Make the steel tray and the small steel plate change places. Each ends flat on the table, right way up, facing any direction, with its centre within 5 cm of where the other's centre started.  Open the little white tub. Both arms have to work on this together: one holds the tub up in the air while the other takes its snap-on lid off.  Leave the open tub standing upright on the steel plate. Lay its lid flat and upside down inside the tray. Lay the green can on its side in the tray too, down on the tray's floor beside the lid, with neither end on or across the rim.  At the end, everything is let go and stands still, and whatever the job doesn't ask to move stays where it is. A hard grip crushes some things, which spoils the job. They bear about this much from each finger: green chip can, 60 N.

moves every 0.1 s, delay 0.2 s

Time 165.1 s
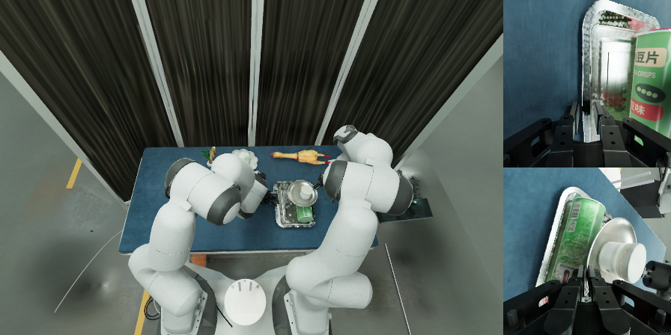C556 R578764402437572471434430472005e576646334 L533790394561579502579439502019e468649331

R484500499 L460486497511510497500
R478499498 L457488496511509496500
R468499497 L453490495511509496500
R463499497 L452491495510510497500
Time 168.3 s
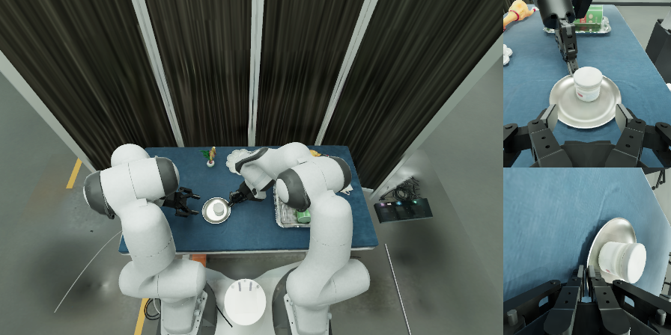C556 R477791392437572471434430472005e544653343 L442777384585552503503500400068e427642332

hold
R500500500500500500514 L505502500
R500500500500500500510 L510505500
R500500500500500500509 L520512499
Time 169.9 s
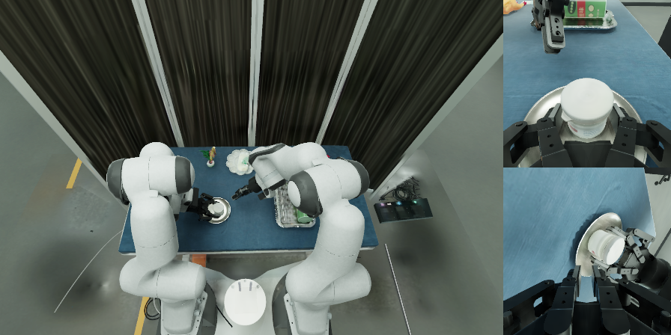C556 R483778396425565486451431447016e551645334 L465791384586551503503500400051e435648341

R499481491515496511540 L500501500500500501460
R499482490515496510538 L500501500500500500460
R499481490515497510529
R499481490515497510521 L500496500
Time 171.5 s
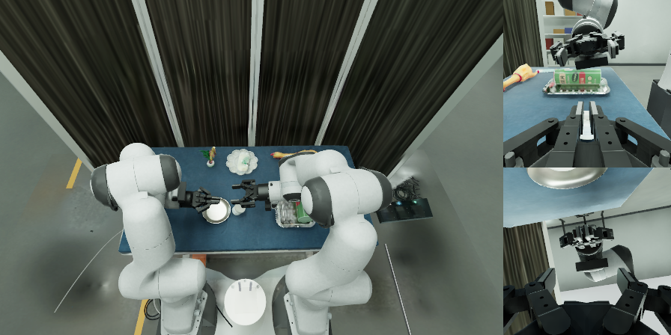C556 R480751385401516500497482402073e558638324 L466765384599514503503500400005e426647339

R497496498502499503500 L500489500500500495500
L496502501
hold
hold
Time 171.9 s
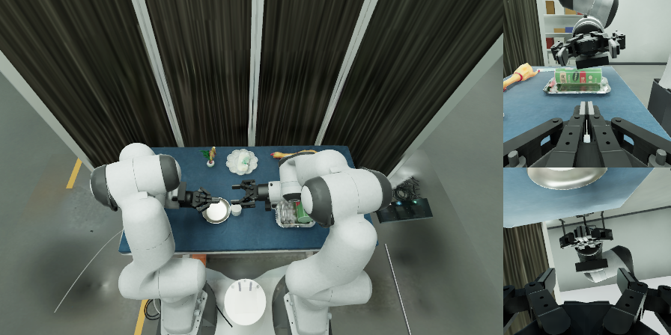C556 R480751384401515500498483401073e558638324 L466765384599514503504500400001e426647339

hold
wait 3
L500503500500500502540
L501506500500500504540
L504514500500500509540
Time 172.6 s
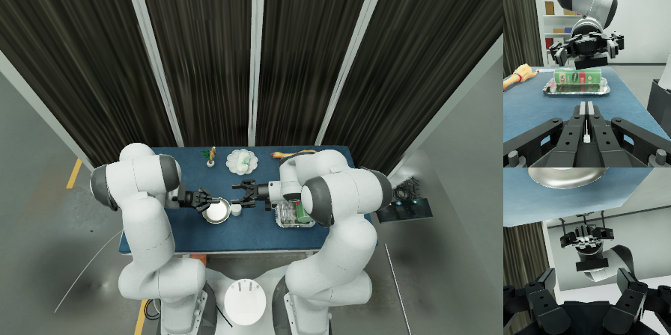C556 R480750385401515500498484401073e558639324 L466764384599514503503500400003e426647339

L508520500499500513540
L509523501499500516540
L509520501500500514536
L506516501500499511526
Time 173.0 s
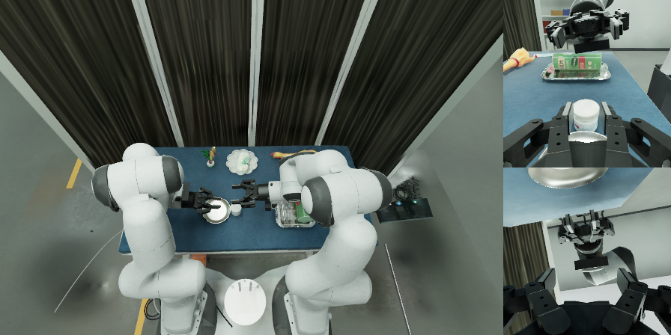C556 R480750385401515500498484401073e558638324 L467771384596527503503500400037e429645337

L504513500500499508517
L503511500500500507508
L503509501500500506500
L503508501500499506500
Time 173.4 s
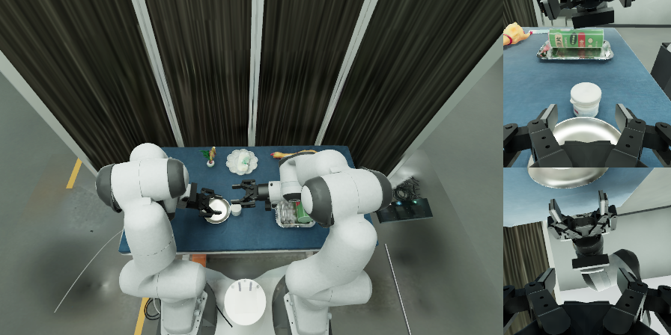C556 R480750385401515500498484401073e558638324 L469777384591541503503500400068e433643335

L503508500500499505500
L503504500500500503500
L503504500500500503500
L501506501500500504500
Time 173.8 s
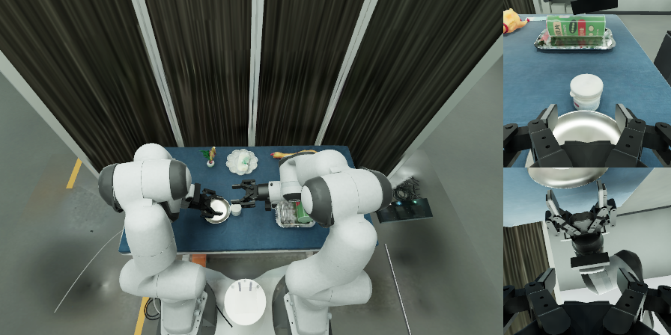C556 R480750385401515500498484401073e558638324 L470781384588548503503500400068e434643334

L502505500500500504500
L502502500
hold
hold
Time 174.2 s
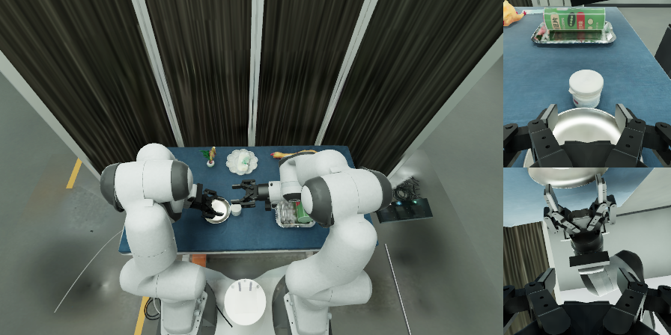C556 R480750385401515500498484401073e558638324 L471782384586551502502500400068e435643334

hold
L505502501499503500500
L510505501500506500500
L519510503500512500500
L524515504500516500500
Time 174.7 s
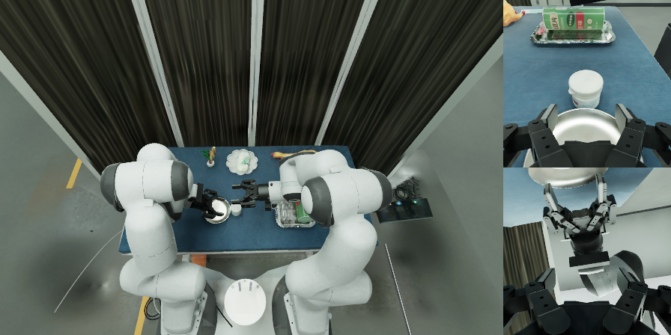C556 R480750385401515500498484401073e558638324 L472783384586551500500500400068e436643335

L525516502499513500500
L524516500499508500500
L517512496500503500500
L512509499
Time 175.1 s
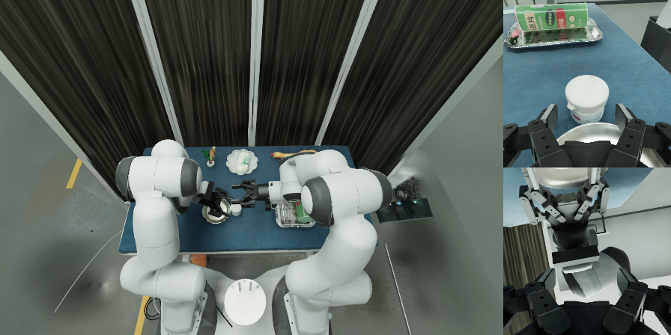C556 R480750385401515500498484401073e558638324 L481788385584551485482500402068e440649342

L506506500500500500460
L504504500500500500460
L502503500500500500460
L501501501500500500460
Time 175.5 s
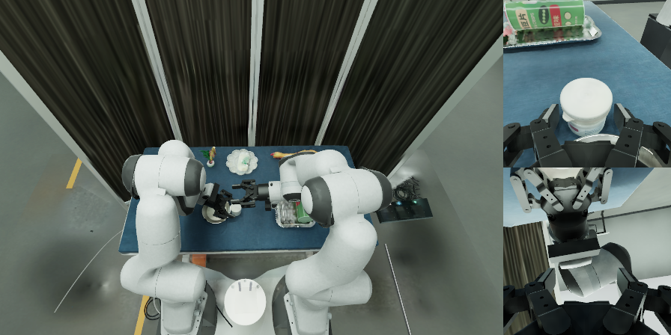C556 R480750385401515500498484401073e558638324 L485791384584551483481500402059e442651344

L501501500500500500460
L501501500500500500460
L501501500500500500460
hold
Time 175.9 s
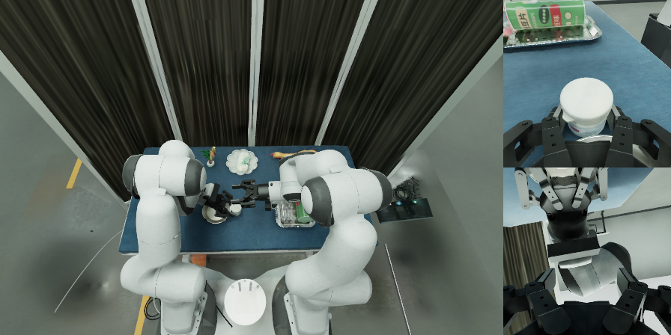C556 R480750385401515500498484401073e558638324 L486791384584551483481500402047e442651344

L501496500
L500491500
L497478500500499497490
L492468499499498494490
L484464498498496488490
L479466499498495485490
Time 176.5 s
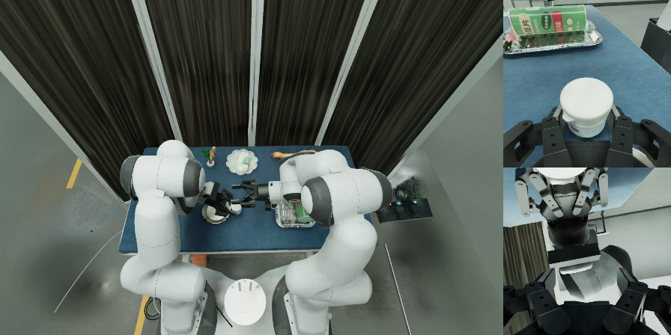C556 R480750385401515500498484401073e558638324 L486786385586549484482500402047e441649342

L485480499499497489490
L486480499499497489490
L487474499498496486490
L485478500499496487490
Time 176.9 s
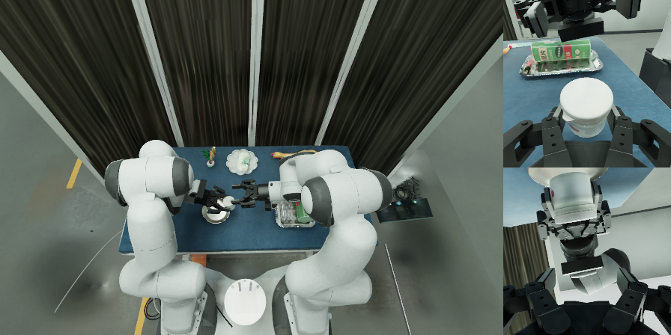C556 R480750385401515500498484401073e558638324 L479775384594534489488501401047e434647339

R498498499501499501500 L481480499499496488490
R496497499503499502500 L489478498498496488490
R496498500504499502500 L488477500499496488490
R495498501505499503500 L485483500500496491490
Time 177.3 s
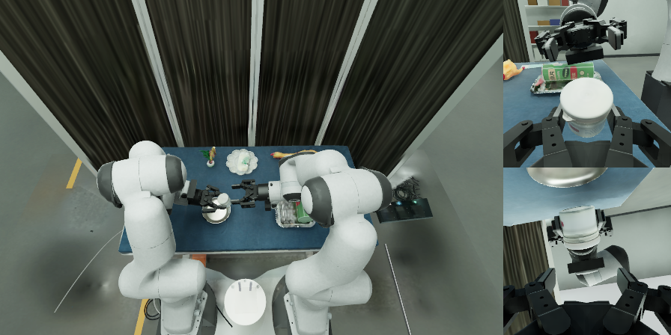C556 R480750384401514499499485401073e558639324 L474766384599516494494501400047e429647340

R493497501505499504500 L490485498499498491490
R493497501505499504500 L492487499499498492490
R495498500504499503500 L491489500499498494490
R496498501503499503500 L493490500500499495490
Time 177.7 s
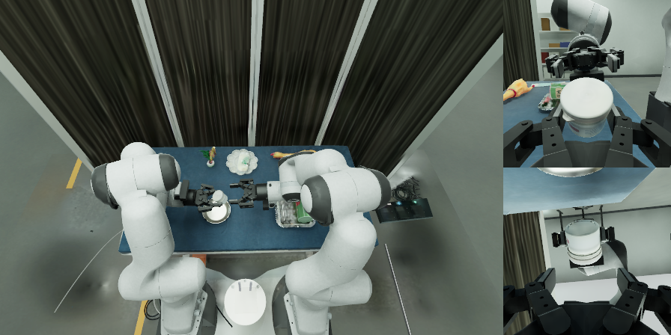C556 R478748384400510499501491400073e558639326 L470759384600502500500501400047e425648341

R497499501503499502500 L496492499500499496490
R497499501503499502500 L495493499500499497490
R497499500503499502500 L495493499499499497490
R496499500503499502500 L494491499499499496490
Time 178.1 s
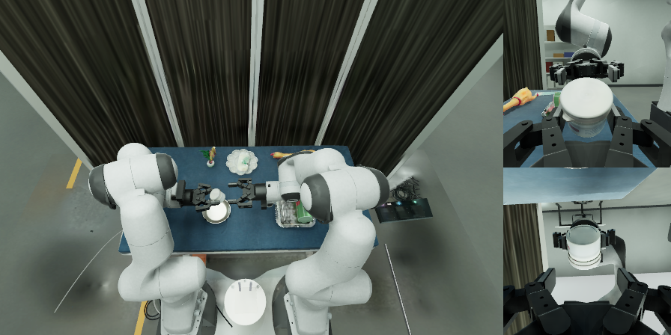C556 R477747384400506498502496400073e558640327 L468756384600496502502500400047e423649341

R496500501 L495493499499499496490
R498499501 L497496499
L499498499
L499498500
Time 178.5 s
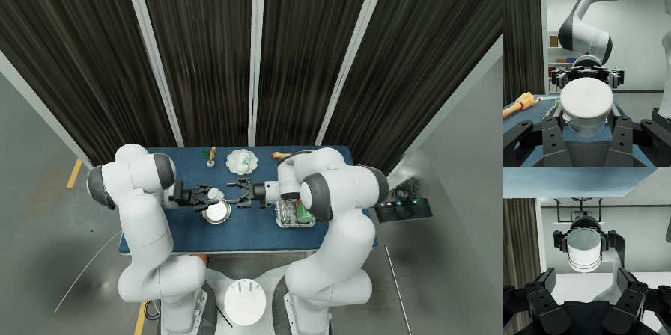C556 R475747384400504497503499400073e558641328 L466754384600491504504499400047e422650341

L499498500
L499498499
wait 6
R493501500
R486502500
R474503501
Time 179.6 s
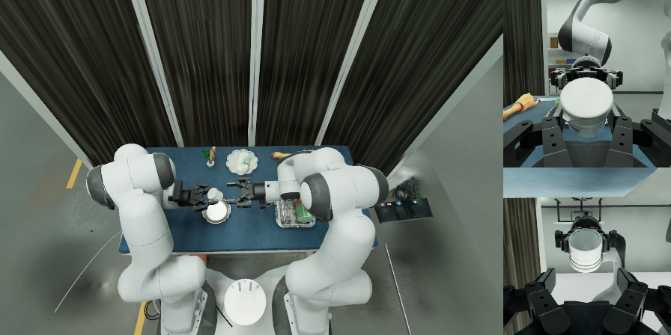C556 R475746384400504497503499400073e558641328 L466754384600491504503499400047e421650341

R467504501
R478503501
R485503501
R488502502
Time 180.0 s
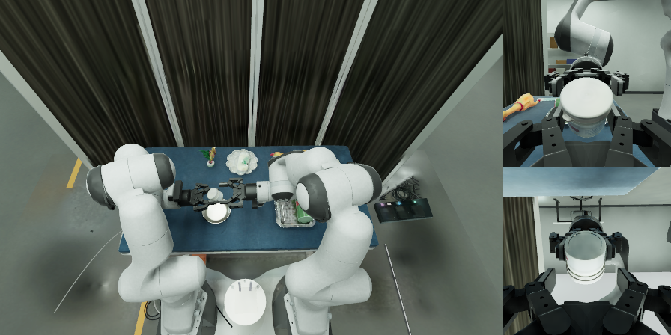C556 R465747384400504496504499400073e555642330 L466754384600491504503499400047e421650341

R487502501500500500460
R489502500500499500460
R498500501500500500460
R501501501500500500460
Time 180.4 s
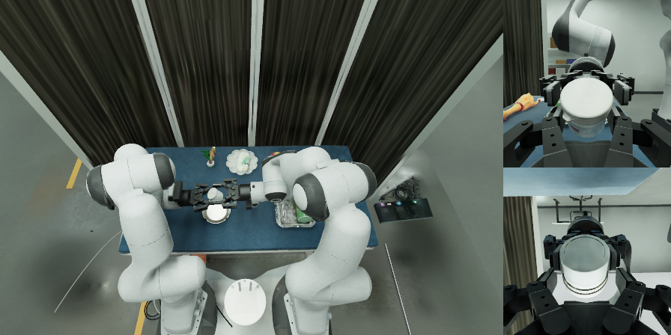C556 R460748384400504496504499400065e554643331 L466754384600491504503499400047e421650341

R500501500500500500460
R500501500500500500460
R500501500500500500460
R500501500500500500460
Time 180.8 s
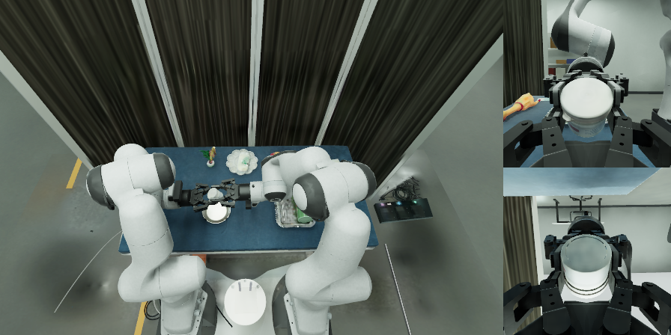C556 R460748384400504496504498400050e553643331 L466754384600491504503499400047e421650341

R499500500
R498498500
R496495500
R494492500
R490487500
R487482500 L502502500
R485480500 L503503499
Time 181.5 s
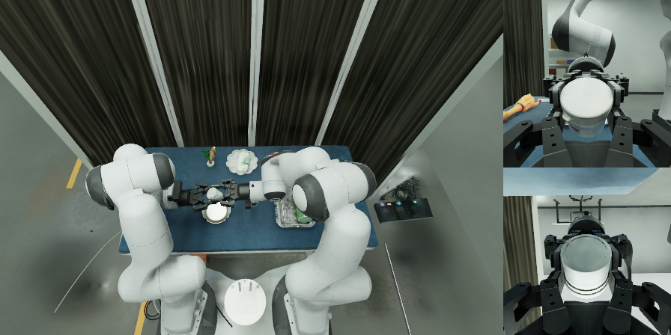C556 R459747384400505496504498400050e553642330 L465753384599490504504500400047e421650341

R490486500 L502502500
R498496500 L498500502
L498500502
hold
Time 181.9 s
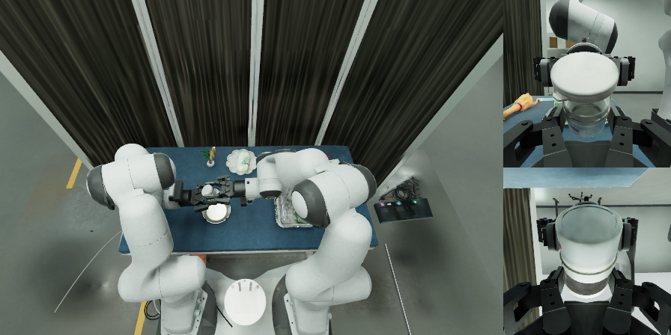C556 R454741384400505496504499400050e552640327 L466754384600491503503499400047e422650341

hold
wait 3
R502499500501500498490 L499504500500500503490
R504499500501500496490 L499508500500500505490
R508498499500500491490 L498517500500500510490
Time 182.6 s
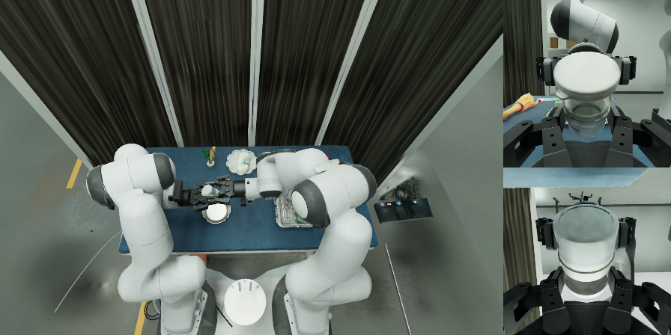C556 R455741384400505496504499400050e552640326 L466754384600491504503499400047e422650341

R510498499499500487490 L498523499500501514490
R514497499500500483490 L497529500500501518490
R515496499500499481490 L497529500500500518490
R520501499500499480490 L496530500500500518490
